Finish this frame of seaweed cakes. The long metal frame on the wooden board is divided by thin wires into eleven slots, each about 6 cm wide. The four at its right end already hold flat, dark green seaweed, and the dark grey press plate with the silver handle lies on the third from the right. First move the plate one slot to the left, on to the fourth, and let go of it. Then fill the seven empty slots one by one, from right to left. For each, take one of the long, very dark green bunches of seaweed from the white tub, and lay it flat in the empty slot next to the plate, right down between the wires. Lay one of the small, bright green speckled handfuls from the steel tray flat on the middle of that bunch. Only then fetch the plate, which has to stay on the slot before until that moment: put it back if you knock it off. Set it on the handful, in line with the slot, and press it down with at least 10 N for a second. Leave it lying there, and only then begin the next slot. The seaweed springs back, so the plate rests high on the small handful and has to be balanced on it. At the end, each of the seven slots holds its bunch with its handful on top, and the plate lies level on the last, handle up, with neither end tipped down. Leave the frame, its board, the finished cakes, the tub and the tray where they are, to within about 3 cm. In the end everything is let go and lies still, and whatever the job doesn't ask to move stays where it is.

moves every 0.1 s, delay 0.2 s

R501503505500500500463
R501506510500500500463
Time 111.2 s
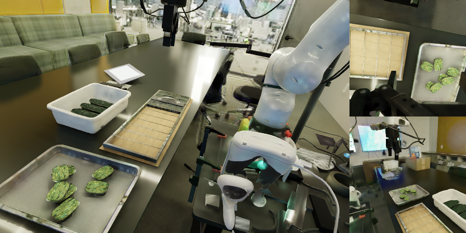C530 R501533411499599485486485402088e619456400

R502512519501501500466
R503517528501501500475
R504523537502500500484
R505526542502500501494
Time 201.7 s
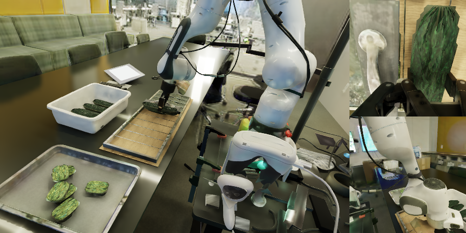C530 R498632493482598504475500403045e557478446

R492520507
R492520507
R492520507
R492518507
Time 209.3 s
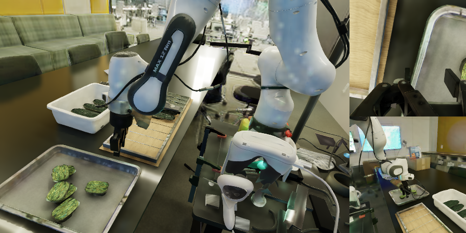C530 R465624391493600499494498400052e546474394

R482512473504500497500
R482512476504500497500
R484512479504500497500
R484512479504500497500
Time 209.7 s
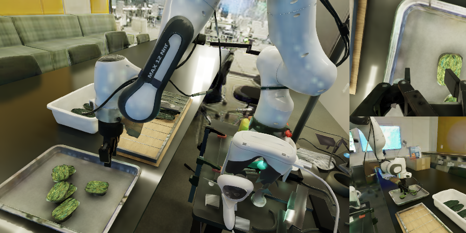C530 R460625378495600498496498400052e544477389

R487511484504500498500
R488511485504501498500
R489511487504501498500
R490511488504501498500
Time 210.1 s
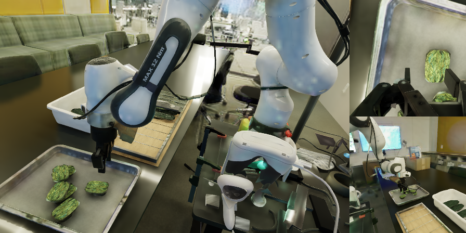C530 R458625372496600499497498400052e542479386

R490510489504500498500
R491510490504500498500
R491510491504501498500
R492510491504501498500
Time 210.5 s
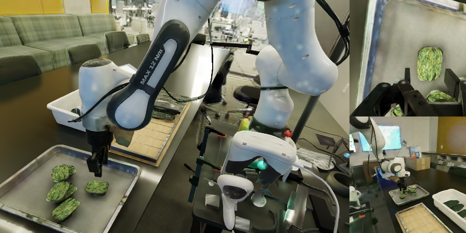C530 R456625368497600499498499400052e542480385

R492510491504501498500
R493510494504501498500
R494510497504501498500
R495510499504501499500
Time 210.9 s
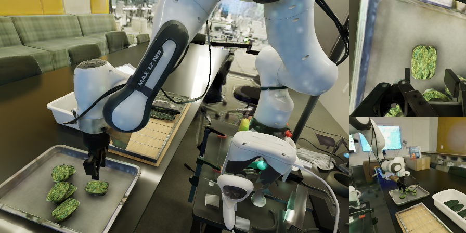C530 R455625365497600499498498400052e541481384

R496510500504501499500
R496510501504501499500
R496510501504501499500
R496509500503501499500
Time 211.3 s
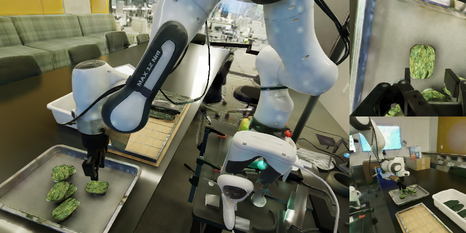C530 R455626365498600499498499400052e541482383

R497506500
R497503501
R498500501
R499498502
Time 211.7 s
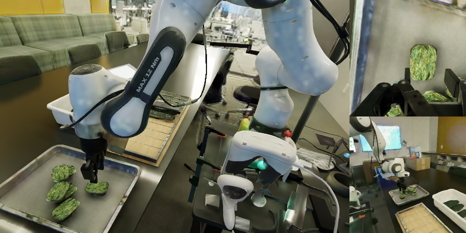C530 R454628364498600501498501400052e539484382

R501498502
R502498501
R502499500
R502499500
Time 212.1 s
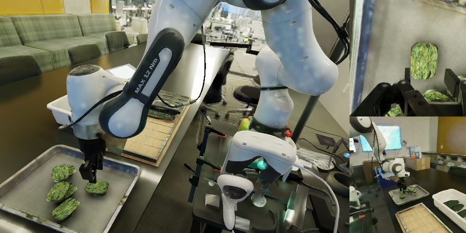C530 R453628365498600502497502400052e539485382

R502499500
R502499500
R502499501
R502499501
R502499501
R502499500
R502499500
R502499500
R502498500
R501498500
R501498500
R500498500
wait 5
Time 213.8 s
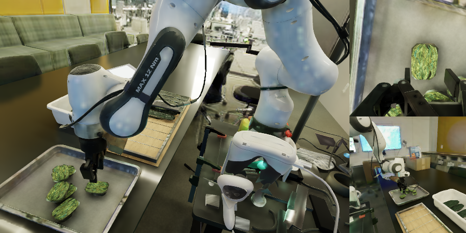C530 R454628365498600502497502400052e539484382

R499508500499500499512
R499516500499500499512
R498526499498500499510
R497533499
R494536498
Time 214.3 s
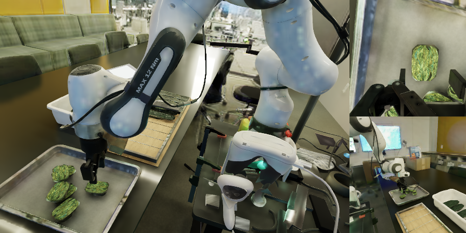C530 R454629365499600502497502400064e539485382

R491529497
R489526496
R488523495497500501500
R488521494497500501500
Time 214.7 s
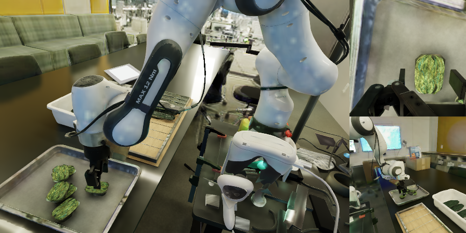C530 R456636366501600503497503400065e537488382

R488521494497500501500
R489520494497500501500
R489520495497500501500
R489520495497500501500
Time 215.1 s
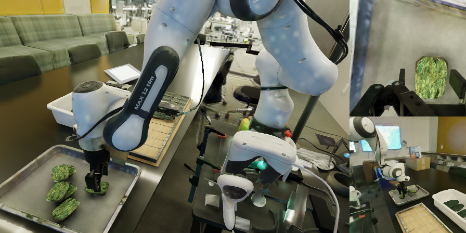C530 R456639366501600503497503400065e535490381

R489519495497500501500
R489516495497500501500
R489513495497500501500
R490511494497500501500
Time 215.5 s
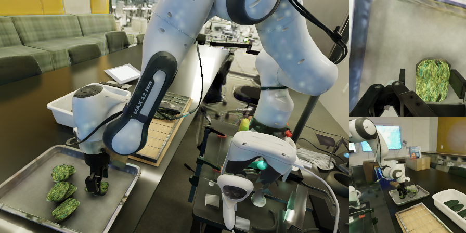C530 R456642366501600503497503400065e534492381

R490510494497500501500
R490510495497500501500
R492509496
R494507498
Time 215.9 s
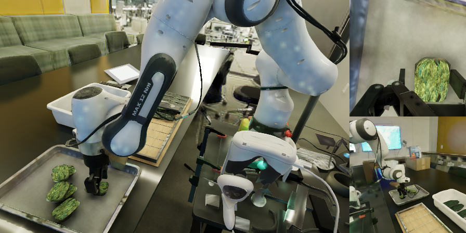C530 R455643366501600502497502400065e533493381

R497504499
R499501499
hold
R501498499
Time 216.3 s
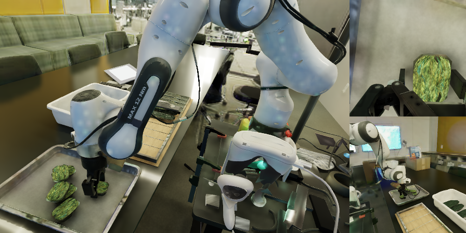C530 R453645365500600500497500400065e532496381

R501498500
R502498500
R502498501
R502498501
R502498501
R502498501
R502498501
R502498501
R502498501
R502498501
R502498501
R502498501
R502498501
R502499501
hold
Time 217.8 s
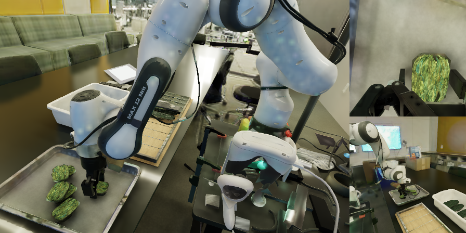C530 R453645365500600500497500400065e532496381

hold
hold
R499500500500500500460
R499500500500500500460
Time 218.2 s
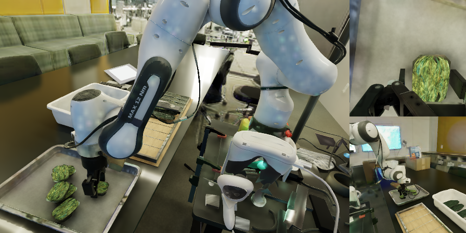C530 R453645365500600500497500400065e532495381

R499499500500500500460
R499499500500500500460
R499499500500500500460
R500500499500500500461
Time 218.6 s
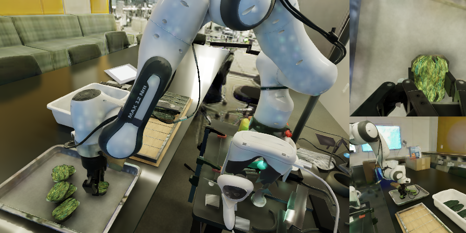C530 R453645365500600500497500400041e532495381

R500493499500500500462
R500486499500500500462
R500472499
R502460500
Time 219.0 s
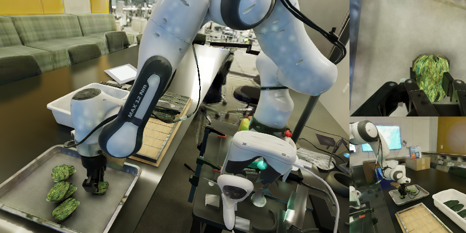C530 R453644365500600500497500400039e532494381

R505448504
R508440509
R513450521
R517462532501501499490
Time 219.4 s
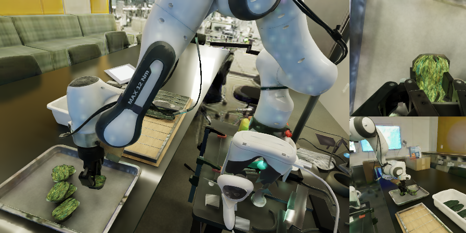C530 R452634364499600499497499400039e536489383

R520480542
R521492547501502499490
R519498548
R516499547501502500490
